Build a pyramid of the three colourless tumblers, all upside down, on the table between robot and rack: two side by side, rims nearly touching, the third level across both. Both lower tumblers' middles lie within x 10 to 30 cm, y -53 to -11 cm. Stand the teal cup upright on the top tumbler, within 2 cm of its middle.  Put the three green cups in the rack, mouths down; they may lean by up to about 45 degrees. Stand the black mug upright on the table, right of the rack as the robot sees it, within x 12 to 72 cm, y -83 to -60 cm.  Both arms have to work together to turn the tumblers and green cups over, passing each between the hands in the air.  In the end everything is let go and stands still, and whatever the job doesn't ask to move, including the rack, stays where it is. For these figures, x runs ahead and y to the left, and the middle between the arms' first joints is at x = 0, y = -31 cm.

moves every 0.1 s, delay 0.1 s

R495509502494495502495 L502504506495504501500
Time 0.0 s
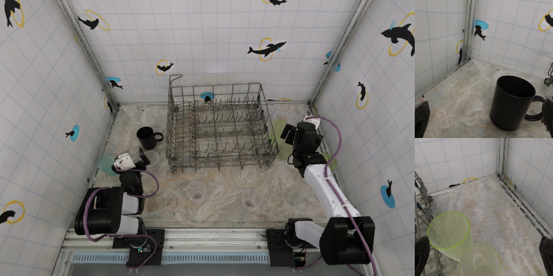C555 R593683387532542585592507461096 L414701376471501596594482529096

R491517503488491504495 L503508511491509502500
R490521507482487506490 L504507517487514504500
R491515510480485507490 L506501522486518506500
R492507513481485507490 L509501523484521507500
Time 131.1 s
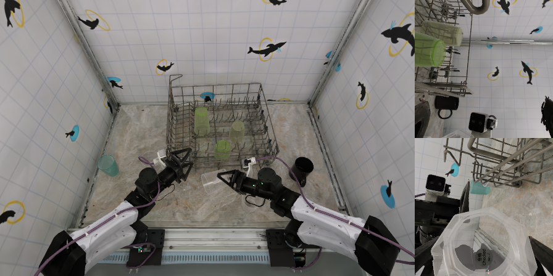C555 R511694339412526541535592517071 L481680359567498574496400501095

R497512494513486480500 L490501509500493500500
R497511495513486480500 L494501506500496500500
R498511496513486480500 L497501503
R500511496513486480500 L498501502
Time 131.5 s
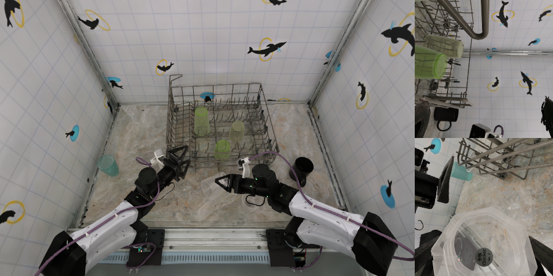C555 R511699337415540534550580533071 L478680361562498578496400501095

R500512496513486480500 L498501502
R500514496513486479500 L498501502
R500514497514486479500 L499501502
R499514496514486479500 L499501502
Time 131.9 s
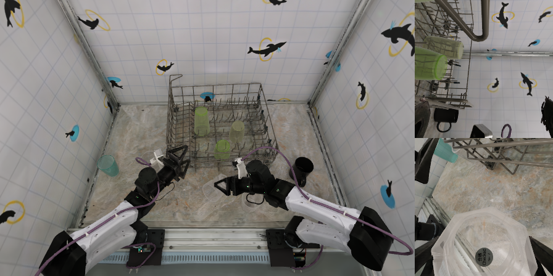C555 R511703337420552528559564549071 L478680362561498579496400501095

R499512496515487479500
R499511497515488479500
R499510497515488479500
R499510498514488480500
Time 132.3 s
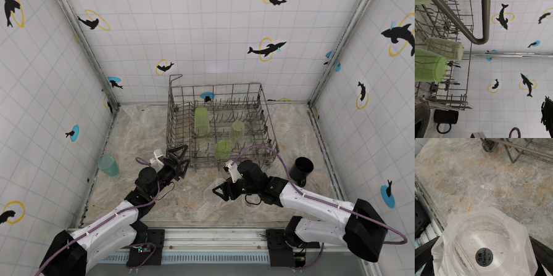C555 R509708335427564524561545566071 L477680362561498579496400501095

R500511499514488479500
R501510499514488479500
R502510500514488479500
R503509501513490481500
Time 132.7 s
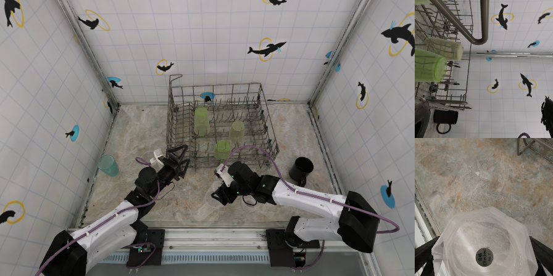C555 R508711333436574523556524579071 L477680362561498579496400500095

R505508502510493484500
R505508502508495487500
R504507503506496489500
R503507502506496491500
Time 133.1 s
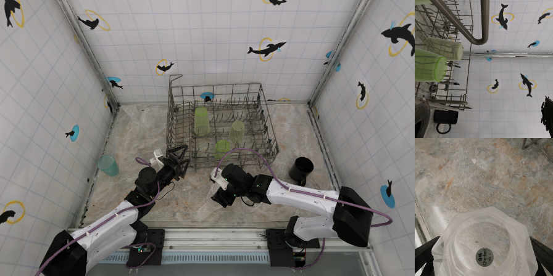C555 R508714333444580524550510586071 L477680362561498579496400501095

R502505502505497492500
R502502502504499494500
R502500502502500496500
R502498502502501497500
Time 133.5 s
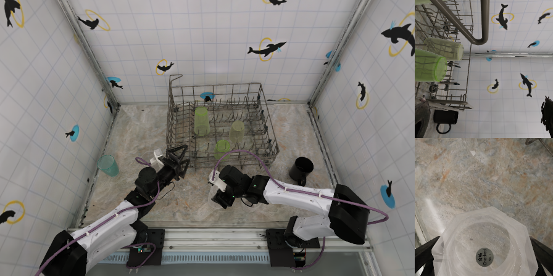C555 R508717333447582524547504588071 L477680362561498579496400501095

R502497502501502497500
R502497502501502498500
R501498502
R502501501
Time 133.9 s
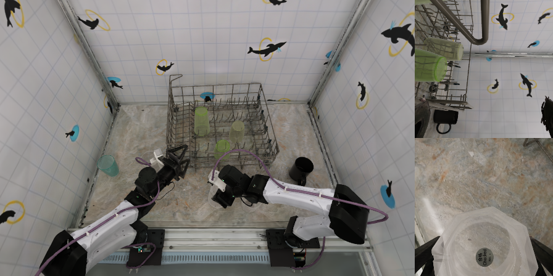C555 R508716334448582526547502588071 L477680362561498579496400501095

R502501500
hold
hold
hold
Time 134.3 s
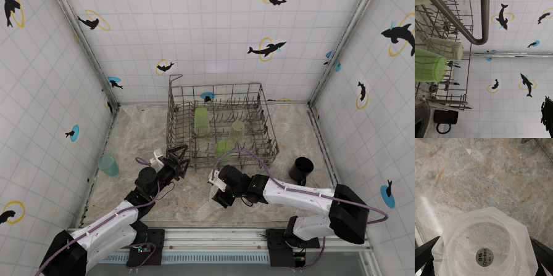C555 R509716334450583526548501588071 L477680362561498579496400501095

hold
R497505501502500503500
R495510502505500505500
R496510502505500505500
R499515501503501503500
R500513502
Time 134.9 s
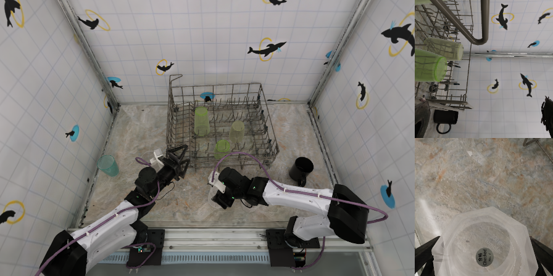C555 R508718334448581528547500588071 L477680362561498579496400501095

R500514501
R502515500
R502514499
R502513500500500501500
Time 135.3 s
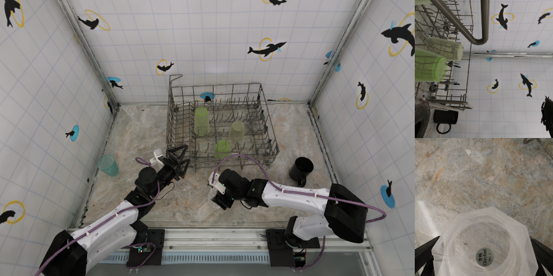C555 R507720334447580529547499588071 L477680362561498579496400501095

R502513500
R503514499
R503512499
R503510499
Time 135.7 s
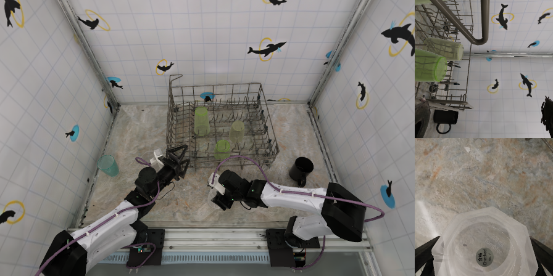C555 R507722334447580529547499588071 L477680362561498579496400501095

R502508499
R503507499
R503508499
R503506499
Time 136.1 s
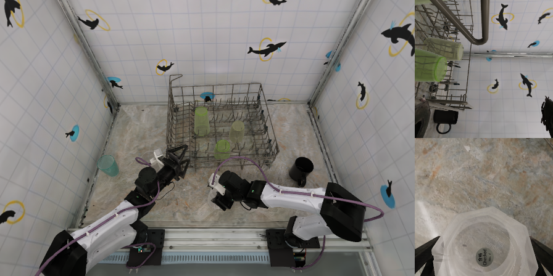C555 R508723334447580529547499588071 L477680362561498579496400501095

R501503500
hold
hold
hold
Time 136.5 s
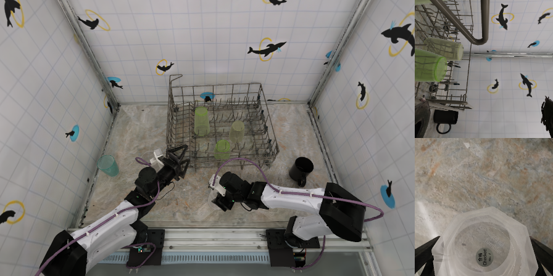C555 R508724334447579529547499588071 L477680362561498579496400501095

hold
R501501499499500499525
R501501499499500499525
R501501499499500499515
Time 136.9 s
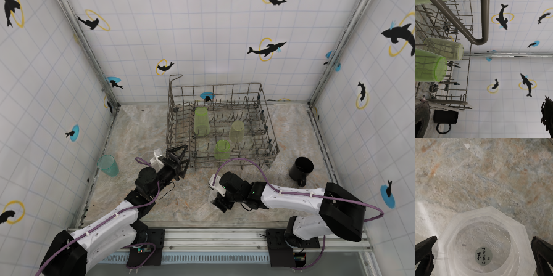C555 R508724334446579530547499588087 L477680362561498579496400501095

hold
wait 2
R514496492497500495500
R527491486495500490500
R524490487496500492500
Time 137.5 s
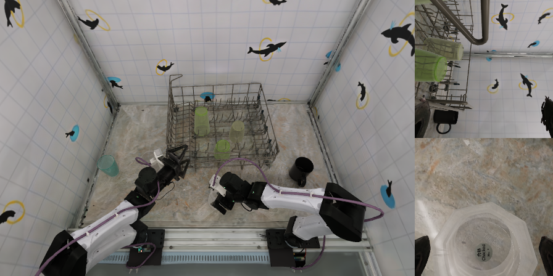C555 R510725333449581528547499588095 L477680362561498579496400501095

R523477487497500494500
R524470487498500495500
R533471486497503495500
R541477485497505495500
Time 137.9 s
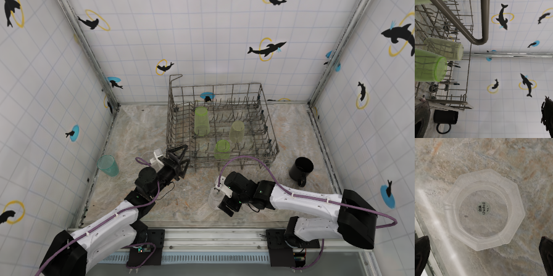C555 R516719329453584526547499588095 L477680362561498579496400501095

R549488484495507492500
R539495489495506492500
R541497489495507493500
R544494488495508494500
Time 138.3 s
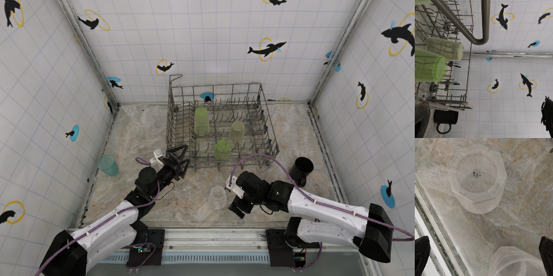C555 R526713325456586526551500586095 L477680362561498579496400501095

R547489487496509496500
R536494488496506496500
R533496489496506496500
R530496491497506497500
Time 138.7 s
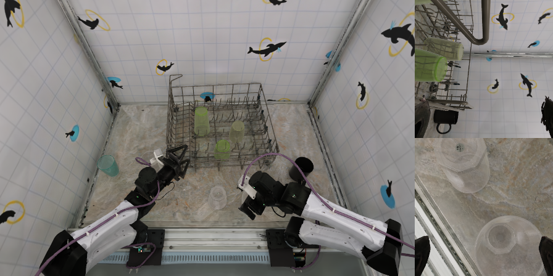C555 R536709323459587528557501582095 L477680362561498579496400501095

R529492493499507499500
R525491494500506500500
R522493494499505500500
R519495495498504499500
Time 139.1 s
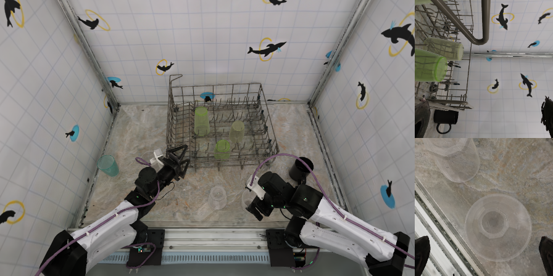C555 R543707322460586531562501578095 L477680362561498579496400501095

R516496495499503499500
R513496494
R512495494500501500500
R512495495
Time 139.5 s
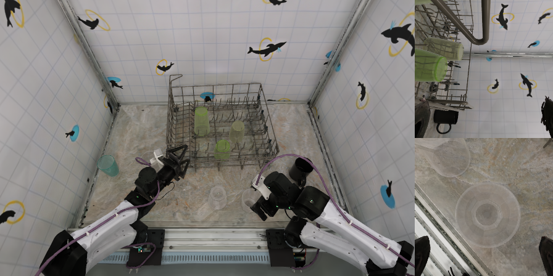C555 R548707322462587533567501575095 L477680362561498579496400501095

R510496495
R507497495
R504497494
R502496495
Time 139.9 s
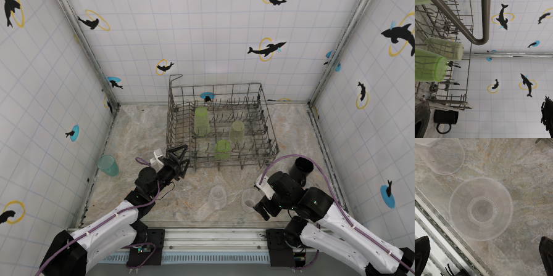C555 R550706322463587534568500573095 L477680362561498579496400501095

R502496495
R502496495
R502496496
R501496497
